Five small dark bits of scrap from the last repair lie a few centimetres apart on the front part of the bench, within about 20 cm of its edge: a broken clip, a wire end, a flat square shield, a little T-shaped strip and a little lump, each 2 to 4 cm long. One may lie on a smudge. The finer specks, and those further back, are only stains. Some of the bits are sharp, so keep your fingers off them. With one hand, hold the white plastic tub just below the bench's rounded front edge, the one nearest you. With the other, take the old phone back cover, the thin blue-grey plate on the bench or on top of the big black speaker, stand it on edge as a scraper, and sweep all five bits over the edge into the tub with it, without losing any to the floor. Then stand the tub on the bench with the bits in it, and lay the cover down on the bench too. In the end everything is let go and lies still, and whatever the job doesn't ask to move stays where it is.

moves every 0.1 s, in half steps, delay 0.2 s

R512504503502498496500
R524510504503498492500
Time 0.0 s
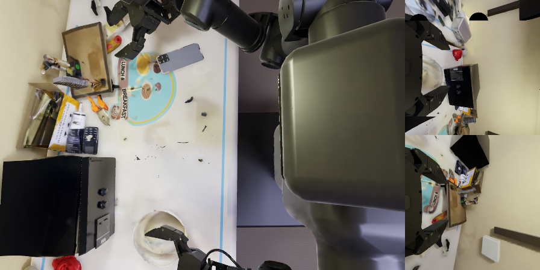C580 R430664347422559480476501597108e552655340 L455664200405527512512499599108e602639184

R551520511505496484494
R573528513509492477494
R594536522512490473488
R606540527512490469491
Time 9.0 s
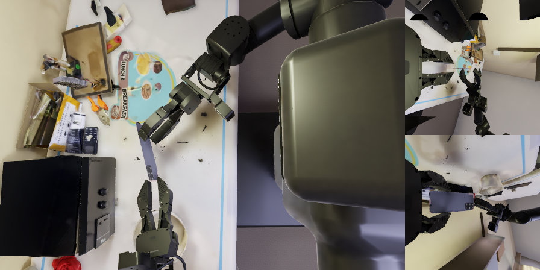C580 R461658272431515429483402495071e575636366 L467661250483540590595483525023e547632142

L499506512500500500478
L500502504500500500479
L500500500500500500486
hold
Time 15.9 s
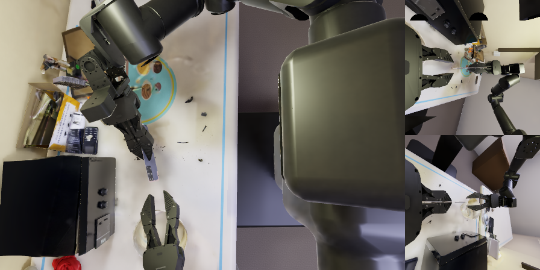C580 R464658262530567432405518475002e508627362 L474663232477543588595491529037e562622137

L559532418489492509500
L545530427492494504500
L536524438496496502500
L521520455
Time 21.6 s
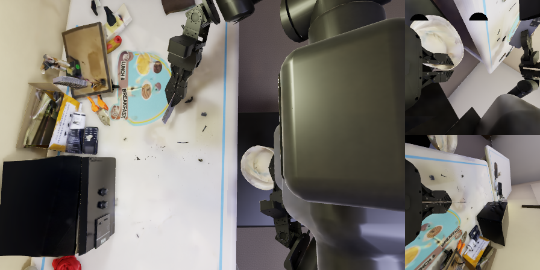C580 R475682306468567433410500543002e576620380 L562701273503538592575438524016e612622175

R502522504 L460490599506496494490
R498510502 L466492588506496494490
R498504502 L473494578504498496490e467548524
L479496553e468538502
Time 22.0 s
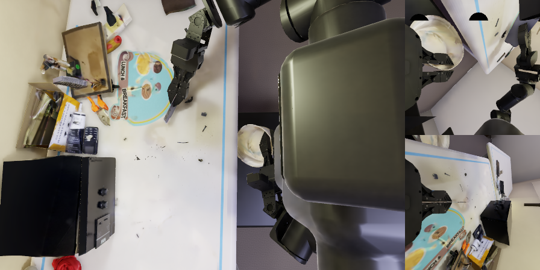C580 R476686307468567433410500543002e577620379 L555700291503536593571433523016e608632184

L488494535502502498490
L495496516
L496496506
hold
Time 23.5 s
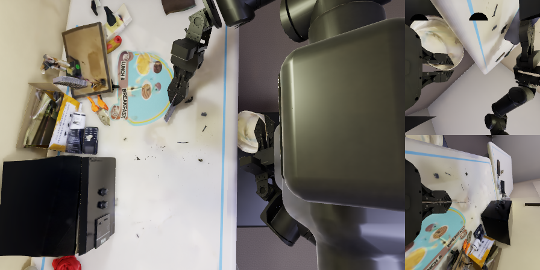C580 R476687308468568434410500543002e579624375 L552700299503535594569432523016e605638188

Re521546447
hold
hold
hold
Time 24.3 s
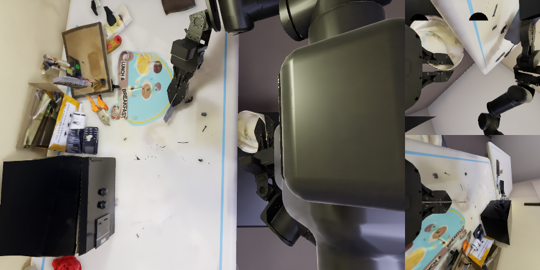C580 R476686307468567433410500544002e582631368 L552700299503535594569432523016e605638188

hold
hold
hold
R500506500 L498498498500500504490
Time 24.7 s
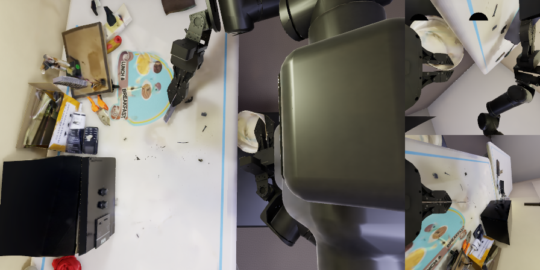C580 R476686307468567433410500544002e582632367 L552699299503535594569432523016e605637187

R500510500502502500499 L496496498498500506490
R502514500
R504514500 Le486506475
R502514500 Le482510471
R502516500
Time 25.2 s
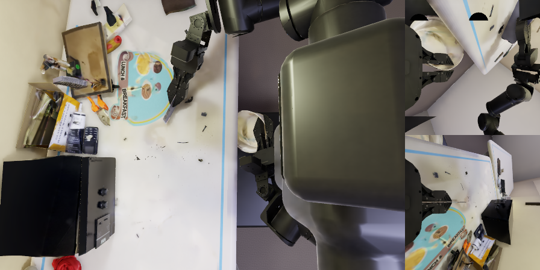C580 R476688307467568434410499544002e582632367 L551699299502536593571433524016e604638186

R502516500
R504518502
R504522504
R500500500500500500499
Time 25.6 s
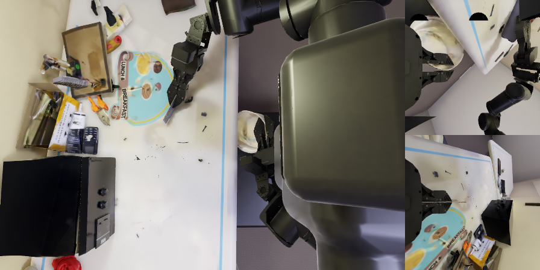C580 R475689307467567434410498544002e582632367 L552699299502536593571434523016e603638184

R500500500
hold
hold
hold
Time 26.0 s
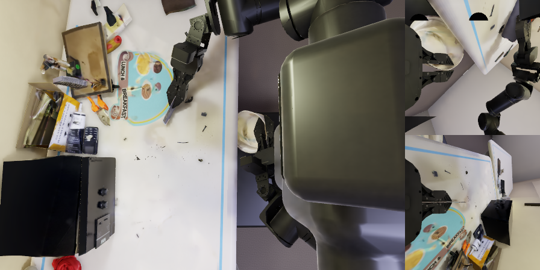C580 R475689306466567434410498544002e583632367 L552699299502536593571434524016e603638184

R510502501
R518504503500502498499
R528504496
R533506488
R537506484
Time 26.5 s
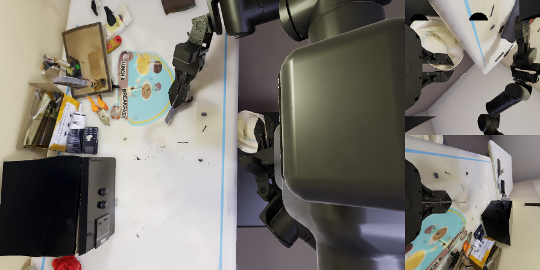C580 R477689306466567434410499544002e585631366 L552699299502536593571434524016e602638184

R539506484
R541508483
R541508483
R541508481
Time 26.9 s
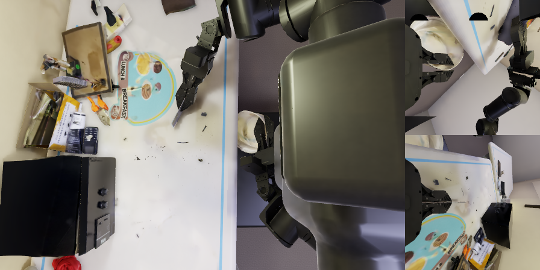C580 R483689303466567434410498544002e591628364 L552699299502536593571434524016e602638184

R543508481
R543506481
R543506483
R543506483
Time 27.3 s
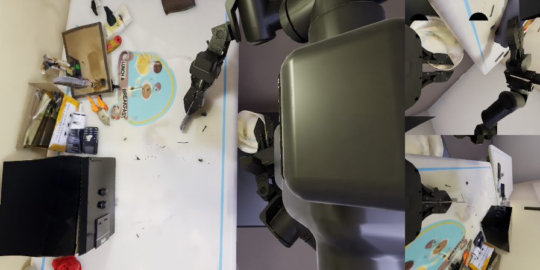C580 R490689300465567434410498545002e596625363 L552699299502536593571434524016e602638184

R543504481
R543506481
R541502481
R541506481
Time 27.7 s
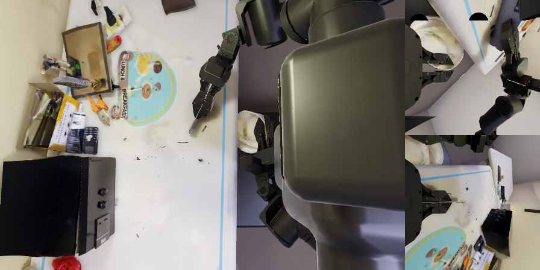C580 R497689297466567434410498544002e601621361 L552699299502536593571434524016e602638184

R541510481
R541512481498498496499
R545510483498496496499
R547510485500484496499
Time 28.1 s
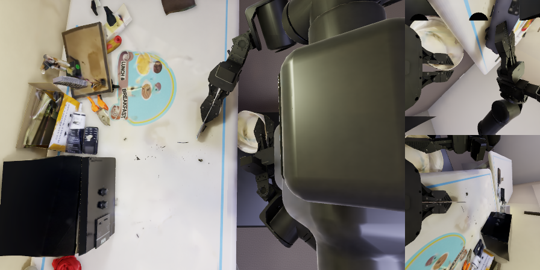C580 R503689293466566433410498544002e605616360 L552699299502536593571434524016e602638184

R547510485502474496499
R544514491502470496499
R542516493502468498499
R542514499502468498499
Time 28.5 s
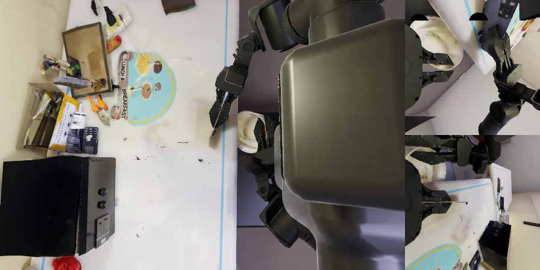C580 R511689289477566429404499529002e603614364 L552699299502536593571434524016e602638184

R542510501504470498499
R542510505504476496499
R538508506502480498499
R526508506502488498499
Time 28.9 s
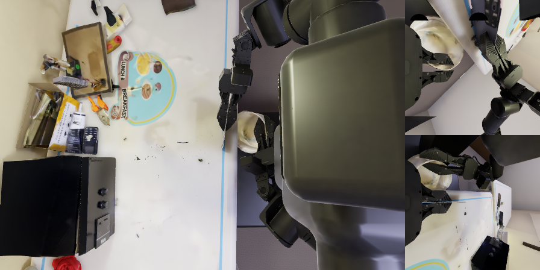C580 R519689288494566425400498507002e598612370 L552699299502536593571434524016e602638184

R522510507
R522510507
R524514504
R520514505
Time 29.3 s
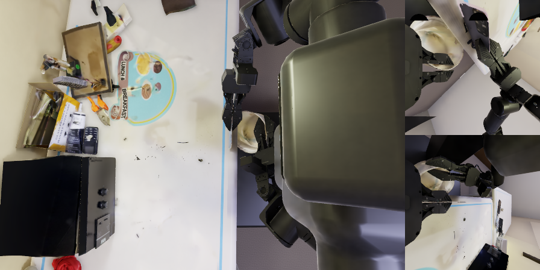C580 R522689288496566425400498503002e598611371 L552699299502536593571434524016e602638184

R522514505
R524514506
R524514506
R516508507
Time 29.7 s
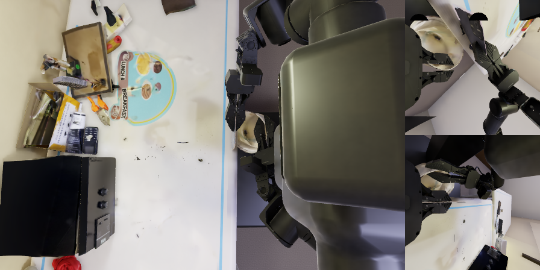C580 R525689287496566425400498503002e599609371 L552699299502536593571434524016e602638184

R508506507
R502506504
R500508502
R500508502
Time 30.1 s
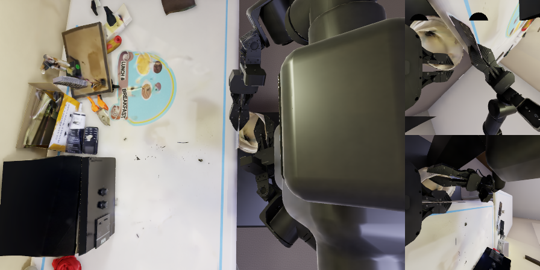C580 R528690288497567426400500503002e600608371 L552699299502536593571434524016e602638184

R500500500
R500500500
hold
hold
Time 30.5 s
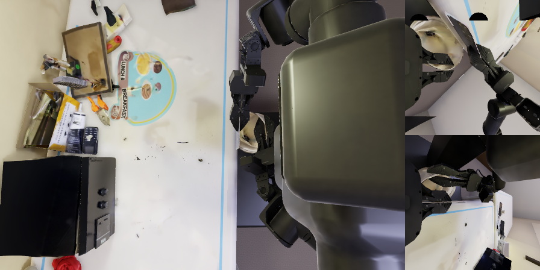C580 R528691288497567426400500503002e600608371 L552699299502536593571434524016e602638184

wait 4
R498492500
R496484498 L500500498
R482468493 L499500486
R473456490 L498500474
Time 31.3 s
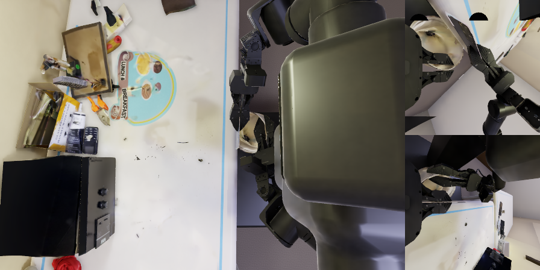C580 R527689288497567426400500504002e600608371 L552699299502536593571434523016e602638182

R445456479 L499500456e493488458
R424464471 L498500444e495484452
R399476460 L498504434
R387484455 L498502432
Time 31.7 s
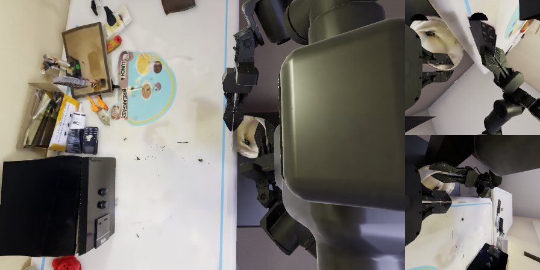C580 R518683285497568427400501505002e593614372 L552699292503535593571433523016e602636177

R379492454 L498504436
R379492454496496502499 L496504444498500502490
R381494455 L498502462
R381496457 L500500474
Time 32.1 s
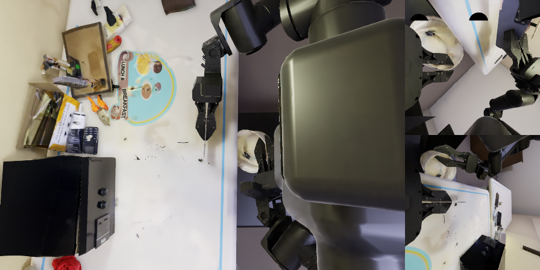C580 R493682276498567426400501504002e569633371 L551699279502536593571434523016e602632170

R403504462 L501498488
R424512469 L500500494
R457522481
R475526488
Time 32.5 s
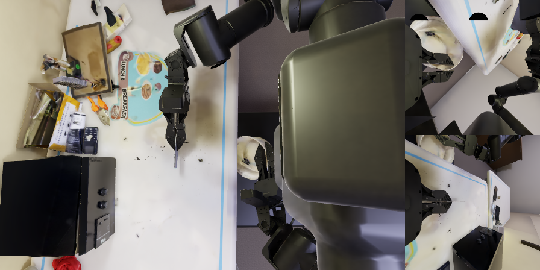C580 R476684270497567425400500504002e553641366 L551699276502536593571434524016e602630168

R492522493
R498516496
R502506498
hold
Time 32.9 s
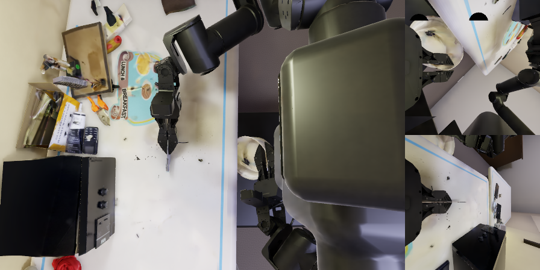C580 R472688269497566425400500504002e549644363 L551699276502536593572434524016e602630168

hold
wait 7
R504502500500510500499
R506508500500520500499
R524510496500514500499
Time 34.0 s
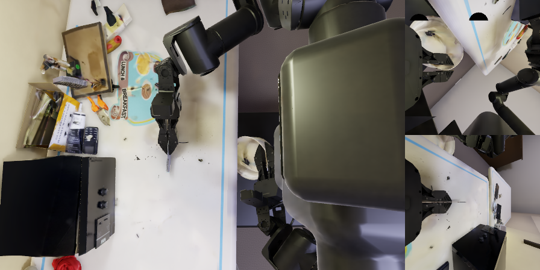C580 R473688269494566425400500508002e552644363 L551699276502536593572434524016e602630168

R534508498
R540510499
R540510499
R542508499
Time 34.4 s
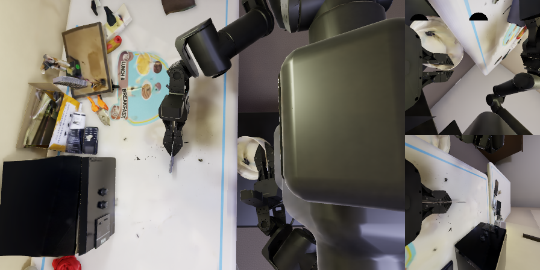C580 R477689267490566425401499512002e557644363 L551699276502536593572434524016e602630168

R542508501
R540508501
R540506501
R542506499
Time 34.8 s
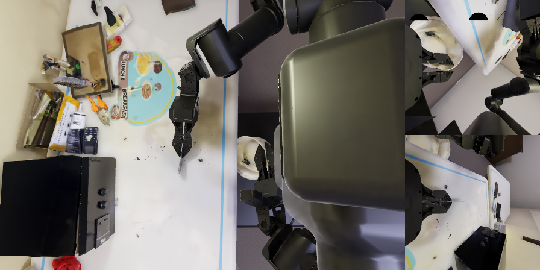C580 R485689266490566425401499512002e563641365 L551699276502536593572434524016e602630168

R540510499
R540508499
R542506501
R544506501
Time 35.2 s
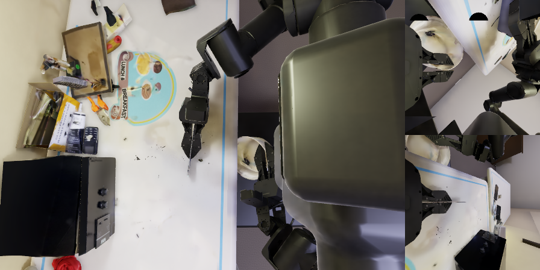C580 R492689265490566425401499512002e569639366 L551699276502536593572434524016e602630168

R540502501
R540506499
R538506500
R540506499
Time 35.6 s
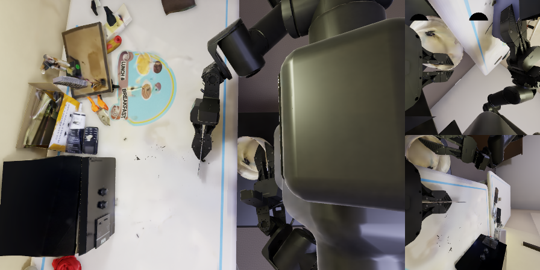C580 R500689265490566425401499512002e574636367 L551699276502536593572434524016e602630168

R542504499
R542504497
R542504497500496498499
R544506497500492498499
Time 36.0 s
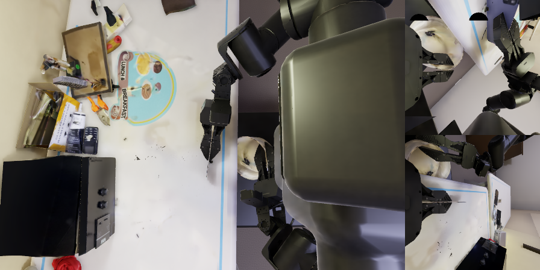C580 R506689264490566426401499512002e578633369 L551699276502536593572434524016e602630168

R540502499502492498499
R540500501502494498499
R542500499502494500499
R540502499500494500499
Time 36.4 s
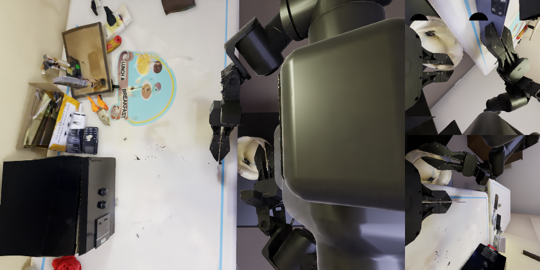C580 R514689264495566425400500507002e580629371 L551699276502536593572434524016e602630168

R538506500
R524508500500498500499
R520512503
R522512503
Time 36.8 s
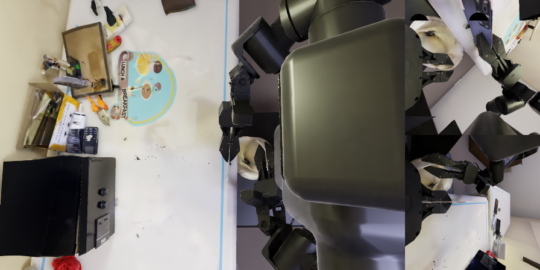C580 R520689263496565424400499504002e582625373 L551699276502536593572434524016e602630168

R524512504
R524512504
R522514507
R522516507
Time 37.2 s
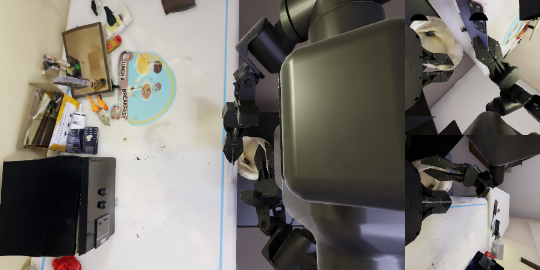C580 R523689262496565424400498504002e584623374 L551699276502536593572434524016e602630168

R520514507
R514514507
R506512508
R500510506
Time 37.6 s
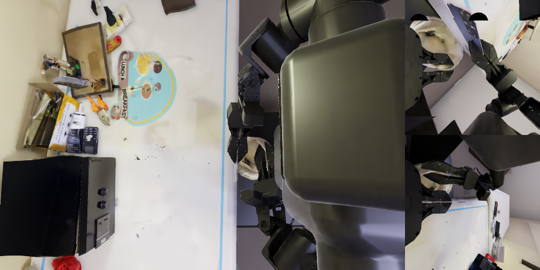C580 R526690262497565424400499504002e585622374 L551699276502536593572434524016e602630168

R498508504
R498508504
R500500500500500500499
hold
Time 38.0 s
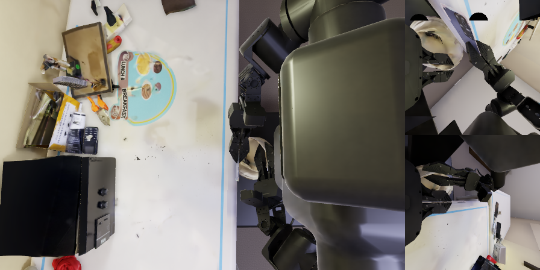C580 R527691263497565424400500504002e585622374 L551699276502536593572434524016e602630168

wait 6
R498492500 L502500498
R496484500 L504500496
R482470505500500506499 L520502475498502506490
R474462508501500510499 L533504456497504510490
R451468521499500522499 L554504428493506514490
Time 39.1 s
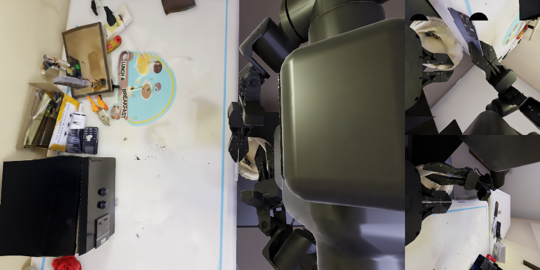C580 R525688263496566425400498504002e584621375 L552698275502536593573436523016e603627165

R434478532500498532499 L561498414491506521490
R417500551503500544499 L556476408488506533490
R405510558505500552499 L544454411487504543490
R406520564505500552499 L525424420485504553490
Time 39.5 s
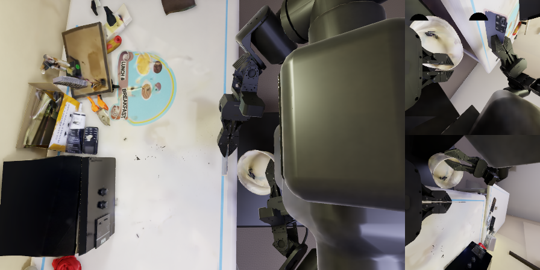C580 R509683270478562425405470504002e582617378 L563695257497542591586455524016e605609156

R404518562503500554499 L513408425484506559490
R402520562505500554499 L486414439487506551490
R404518560505500552499 L465434448488504539490
R419520549503500542499 L424462467492502527490
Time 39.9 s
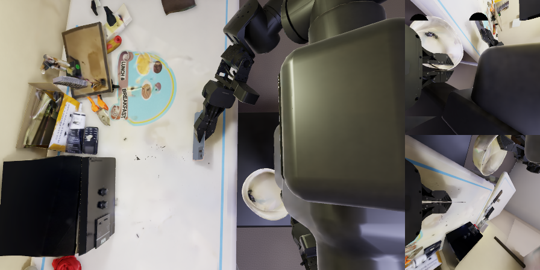C580 R489685282455550426423436503002e578618380 L563679243483547587597493523016e605591149

R436526538502500532499 L399482482495500514490
R463526520501500520499 L377494494499500508490
R500500500500500500499 L500500500500500500488
R500500500500500500499 L500500500500500500487
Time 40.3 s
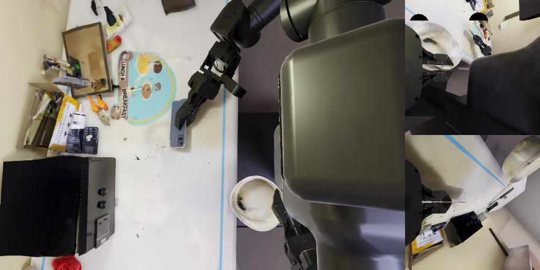C580 R478689289446542427437422502002e575622379 L555675241484547587598497519014e604586148

L490498503502502498487
R496508504 L506496504502502500487
R504500496 L504500500
R504500496
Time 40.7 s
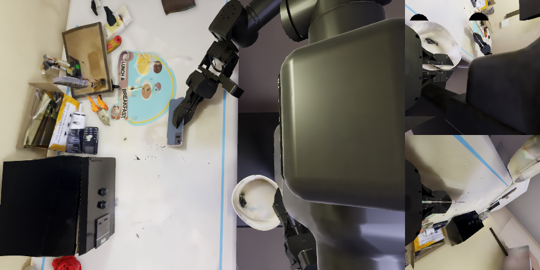C580 R477689290445541427438422502002e574623379 L556675241485546587598497519014e603586147

R504500496
R504500496
hold
hold
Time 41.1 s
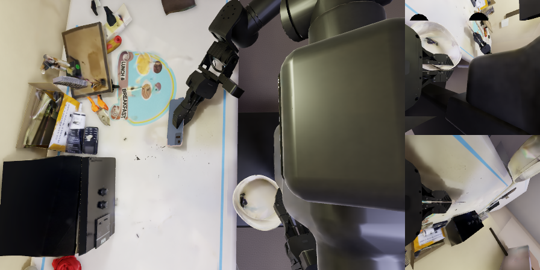C580 R478689289445541427438422502002e574623379 L556675241485547587598497519013e604586147

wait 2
R500504498 L500494500
R500506498 L500488500
R500510498 L496476498
R500514498498498502499 L494466498
R500512498 L478468497498500506490
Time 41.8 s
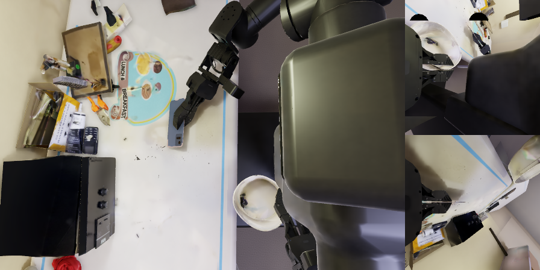C580 R478690289446541427438421502002e574624378 L555672241484546587598496520013e604584148

R498512502 L464474498497498510490
R498504500 L442488498497498514490
L426498499497498516490
L416506499497498518490
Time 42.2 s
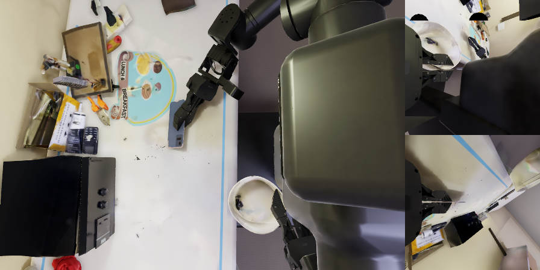C580 R478692288446540426439421502002e573625378 L549668240480547586598502521013e604583148

L416508499497498518490
L416510497497500516490
L418512497497502514490
L418516495497502512490
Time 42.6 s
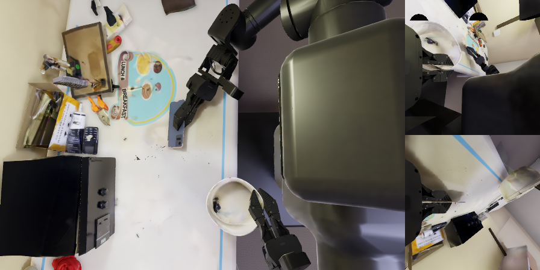C580 R478692288446540426439421502002e573625378 L530671240473546585596515523013e600594145

L420516495497502512490
L432520494499502510490
L444524496499500508490
L462526496
